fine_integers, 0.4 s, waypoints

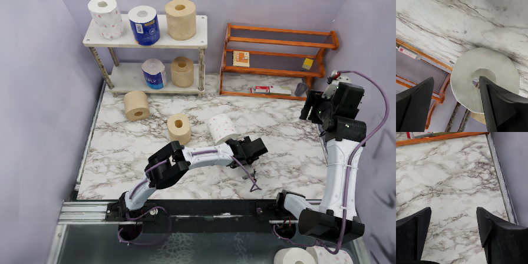R 287 -378 303, 78 -19 -59, -24 -97 0, 64. L 275 -146 78, 53 -24 -82, -25 88 -41, 64. Camera -159 39 958, 49 -1 -87, -1 -100 0
28654,-37843,30295,26917,-3252,13635,6427,27510,-14550,7838,-4838,25495,-4710,6353

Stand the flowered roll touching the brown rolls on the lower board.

28653,-37841,30295,26919,-3249,13632,6382,27423,-14449,7386,-4788,25502,-4508,6436
